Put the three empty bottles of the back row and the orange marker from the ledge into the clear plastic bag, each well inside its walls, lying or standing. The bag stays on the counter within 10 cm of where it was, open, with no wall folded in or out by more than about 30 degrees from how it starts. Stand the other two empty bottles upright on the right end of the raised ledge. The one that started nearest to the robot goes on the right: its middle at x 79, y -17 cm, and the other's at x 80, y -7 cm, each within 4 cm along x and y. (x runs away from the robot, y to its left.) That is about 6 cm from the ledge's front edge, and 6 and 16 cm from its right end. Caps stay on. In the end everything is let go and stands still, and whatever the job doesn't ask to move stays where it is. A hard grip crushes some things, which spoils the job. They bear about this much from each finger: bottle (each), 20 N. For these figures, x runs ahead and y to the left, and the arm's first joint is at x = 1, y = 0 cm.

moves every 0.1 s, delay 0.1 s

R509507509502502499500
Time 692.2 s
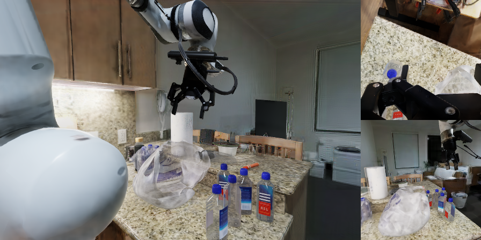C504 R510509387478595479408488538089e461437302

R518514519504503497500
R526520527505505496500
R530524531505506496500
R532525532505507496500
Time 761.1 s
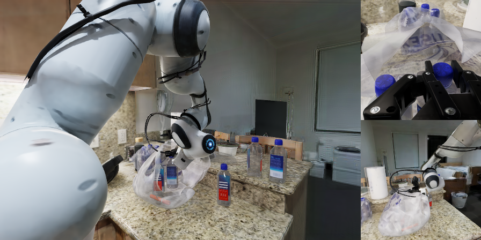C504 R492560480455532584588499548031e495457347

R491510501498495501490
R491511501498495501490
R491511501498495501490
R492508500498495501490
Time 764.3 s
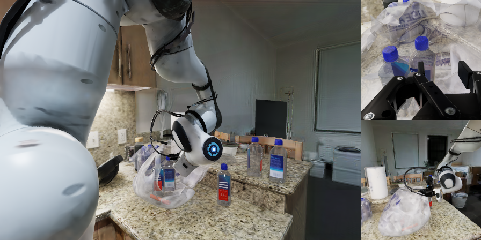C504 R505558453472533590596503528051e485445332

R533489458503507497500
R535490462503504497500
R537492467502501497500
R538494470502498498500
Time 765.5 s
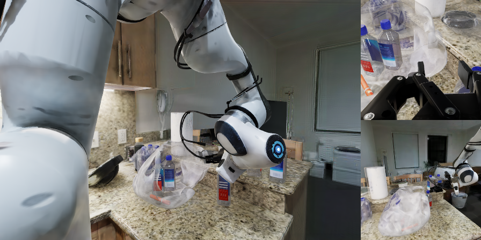C504 R541555434470534589595500532051e493446325

R532507508501495501500
R531504507501495501500
R525502507502496501500
R523502506502497501500
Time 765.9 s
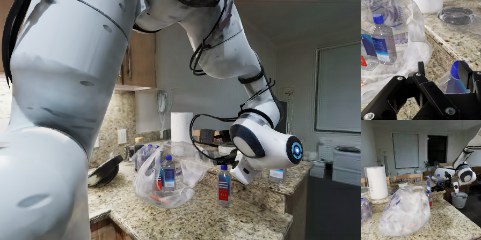C504 R548556434466535588593501536051e500450327

R520502506502497500500
R518502505502497500500
R517501505502497500500
R516500505503497501500
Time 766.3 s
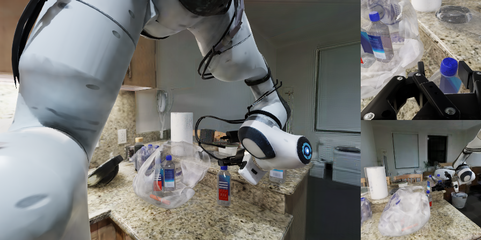C504 R552557435464535587593500538051e504452328

R515500504503497501500
R515500504502497501500
R515500504502497501500
R512499504502498501500
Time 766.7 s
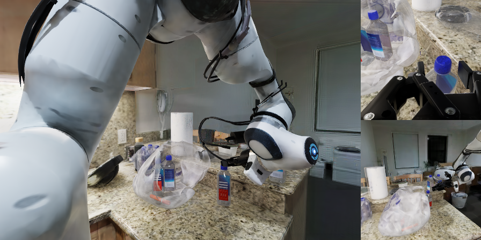C504 R555558435462535586592501540051e506454329

R509498504
R506498504
R505498503
R505497503
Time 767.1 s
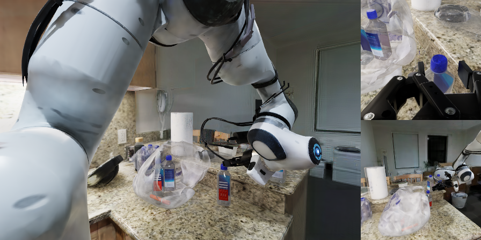C504 R557558435462535586591501541051e507455329

R504498502
R503499502
hold
hold
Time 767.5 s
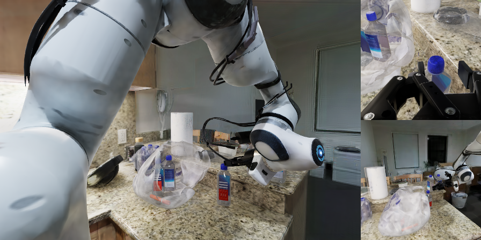C504 R558558436461533586591501541051e508456329

hold
hold
hold
hold
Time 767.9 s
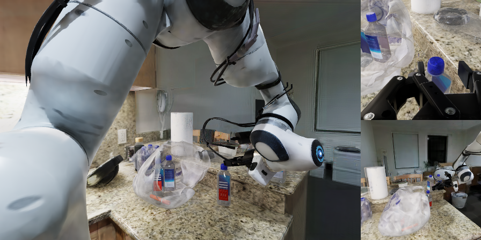C504 R558558436461533586591501541051e509457330

hold
R496506509
R491512519
R488518528
R489523534
R493521531
R497517526501503498500
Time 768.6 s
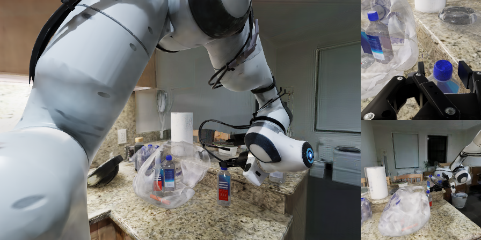C504 R552562443458533585590502544051e510459332

R502511517501503498500
R505506511502503498500
R506503507502504498500
R506502506502504497500
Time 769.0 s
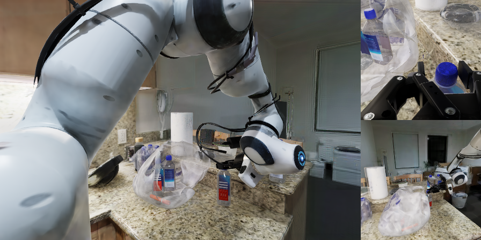C504 R552564446458533584590503544051e511461334

R505502505501503497500
R504503505501503497500
R502503505501502498460
R500503504500502499460
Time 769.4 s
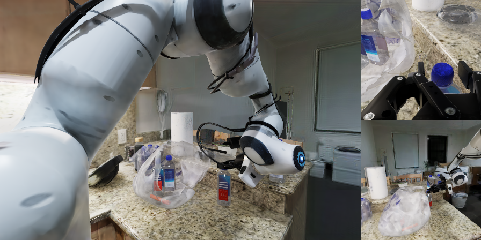C504 R553564447460533586591501542048e511461335

R500503502500501499460
R500502500500500500461
R498488493500500500470
R496475488500500500470
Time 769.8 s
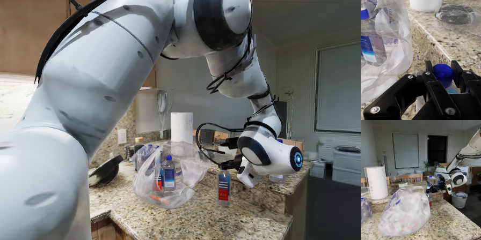C504 R553564448461533586591500541031e511461335

R491467477500499500470
R485461467
R478459459499498501490
R473460454499497502490
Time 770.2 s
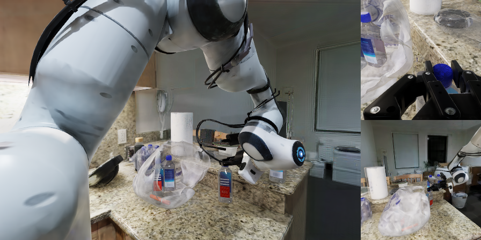C504 R553559445462533587591498541031e508457333

R466462455499496503490
R460465457498496503490
R455467462497496502490
R450468467497495502490
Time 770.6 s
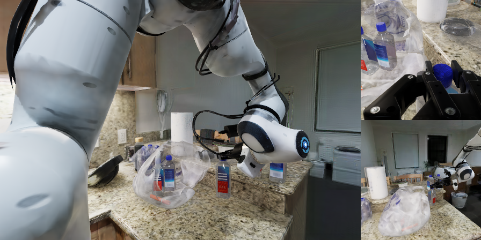C504 R548550436462531587591497541031e499450327

R447468473497495502490
R445470478497496503490
R443473485497496503490
R442475490497496503490
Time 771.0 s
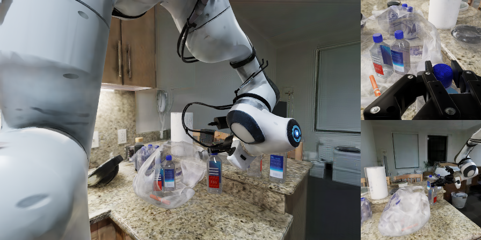C504 R537542431459532586590497544031e489443322

R443477498497496503490
R445480503497497503490
R448485510498497503490
R452490515497498502490
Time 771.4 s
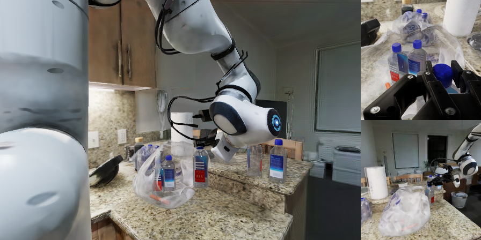C504 R520536433454532583587497549031e479440319

R456497520497497502490
R459502523497497502490
R462509524497496502490
R465515525497496502490
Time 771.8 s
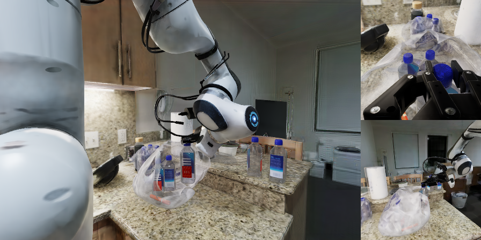C504 R508535440451532581585497553031e476439320

R470524525497495502490
R475530526498494502490
R480536526499494502490
R484540526500494502490
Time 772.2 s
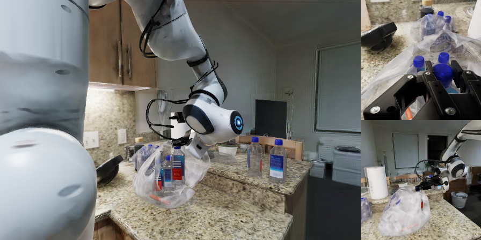C504 R498542446446534577582499557031e478441325

R485541525500496501490
R486538524
R489528520
R490521518500504501490
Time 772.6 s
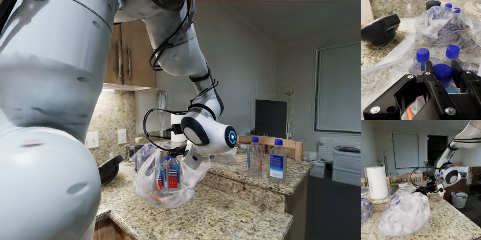C504 R494553451444534576580500560031e485445332

R491515516501507501490
R491513513501508500490
R490511510500507500490
R492509505499505500490
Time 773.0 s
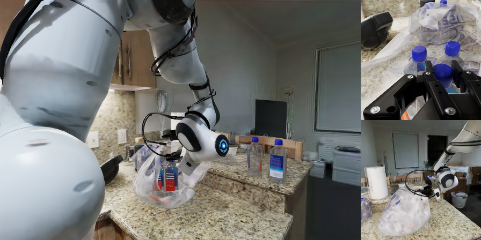C504 R492558457450532580585500553031e487448336

R494508501
R496508499
R497509499500502500490
R496510499
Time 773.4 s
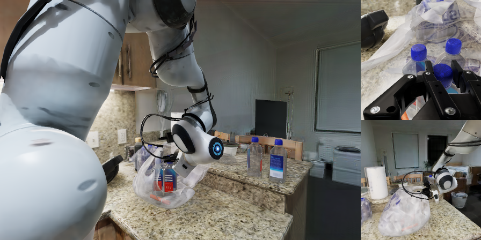C504 R491560458452533581586500551031e487448337

R495511499
R495508499
R496505499
R497501499
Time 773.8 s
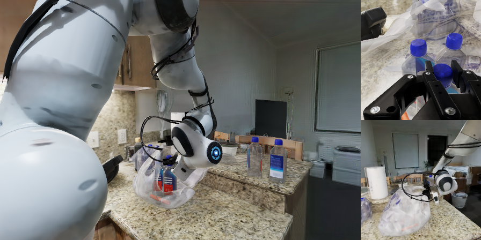C504 R491563458453533582587500550031e488449338

R497500500
R497500499
R497500499
hold
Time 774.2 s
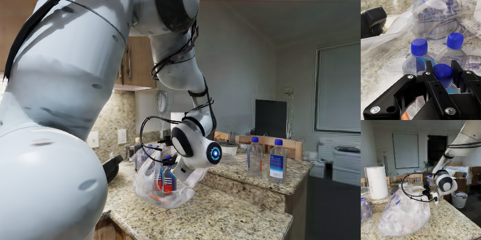C504 R490563458453533582587500550031e488449339

hold
hold
R501499499
R501499499
hold
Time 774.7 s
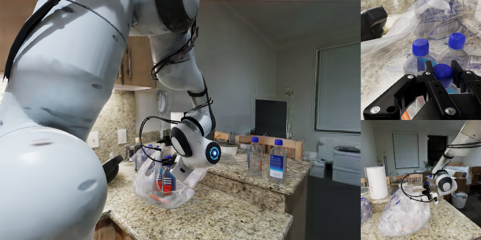C504 R490563458453533582587500550031e488449338

hold
hold
hold
R500499499500500500520
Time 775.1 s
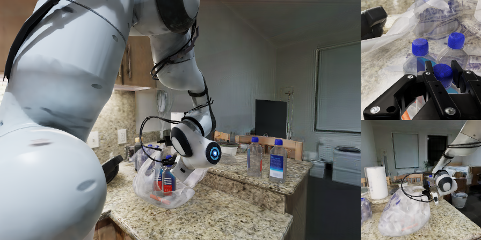C504 R490563458453533582587500550031e489449338

R501499498500500500520
R501499498500500500520
R501498497500500500513
R507493486500500500505
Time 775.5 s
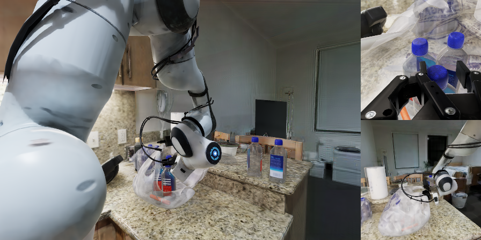C504 R490564457453533582587501550048e489449338

R513487475
R520481466
R523476459501497500500
R526474458500494500500
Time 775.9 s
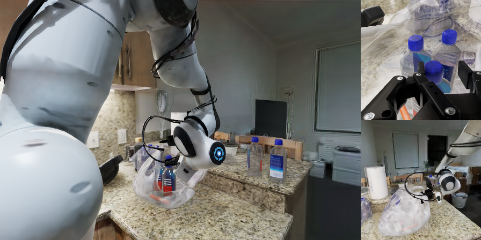C504 R496561451455533583588499548051e488447334

R526474458499493501500
R527474461498492502538
R526475463498491503538
R516482474497493503536
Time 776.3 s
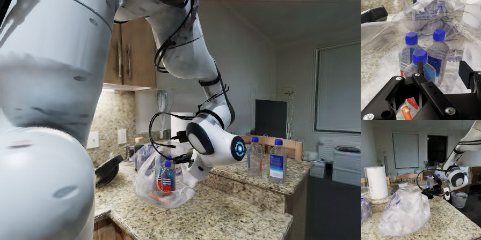C504 R506555441451532581585497553062e486444328

R515484477497494503527
R513485481497493503519
R514485481497493503510
R512487486497494503500
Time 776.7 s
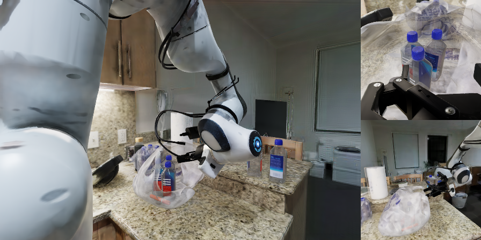C504 R511551435448532579583497556089e486443325

R511488488497495503500
R508490489497495503500
R507490489497495503500
R507491490497495503500
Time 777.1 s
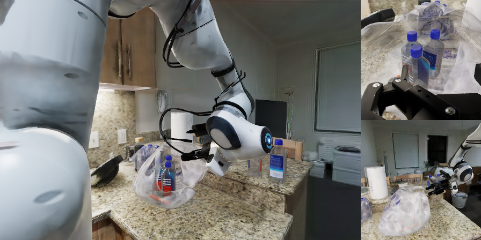C504 R515549432446532578581497558089e487443324

R507491490497496503500
R507492491497496503500
R506492491497496503500
R506492490497495503500
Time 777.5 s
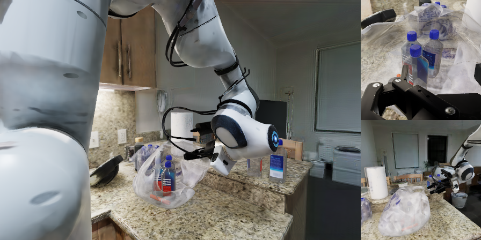C504 R517548431445532577581497559089e487443324

R504493492497496503500
R503495494497496503500
R501496495496497503500
R499497496496497503500
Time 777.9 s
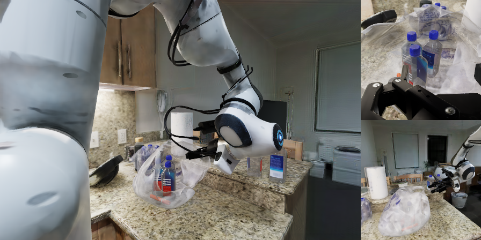C504 R519547430444532577580496560089e488443323

R499497496496497503500
R499497496497497503500
R500497497497497502500
R500498498
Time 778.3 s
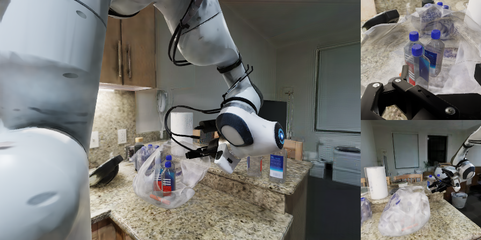C504 R519546429443533575579499561089e488443323

hold
hold
R498502502
R499502501
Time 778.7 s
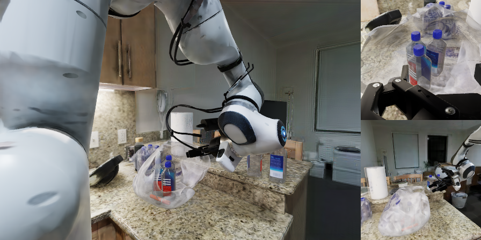C504 R519545428441533574578500562089e488443323

R500502501
hold
hold
hold
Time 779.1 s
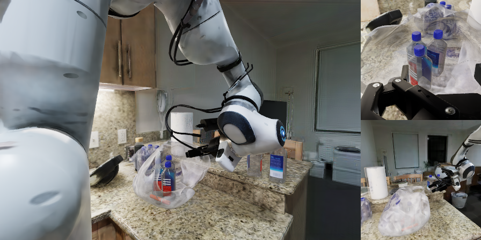C504 R518546428441533574578500562089e488443323

hold
hold
hold
hold
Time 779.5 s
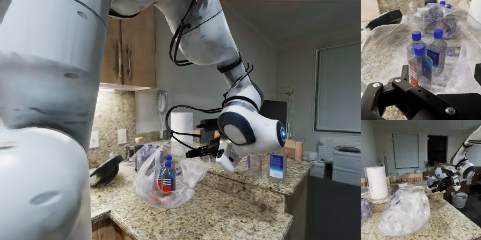C504 R519546428441533574578501562089e488443323

hold
hold
hold
hold
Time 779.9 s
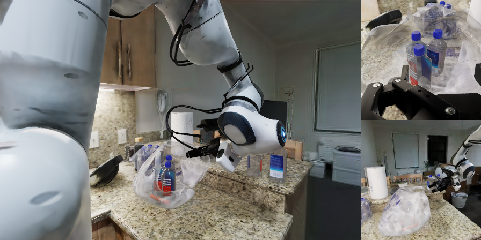C504 R519546428441533574578501562089e488443323

hold
hold
hold
hold
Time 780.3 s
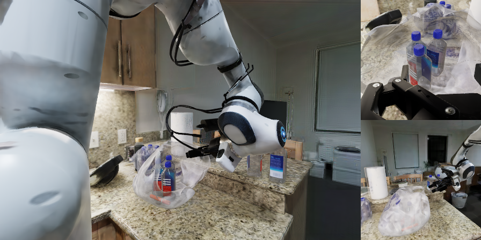C504 R519546428441533574578501562089e488443323

done
